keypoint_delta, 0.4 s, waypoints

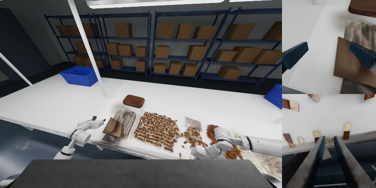R 446 795 155, -1 100 1, 93 1 -37, 20. L -415 701 451, -2 69 73, 100 3 0, 94. Base. Camera 830, 0 63 78, 100 0 0

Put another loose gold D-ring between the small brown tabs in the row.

R501518499506500496495499504 L500500500 B500500501
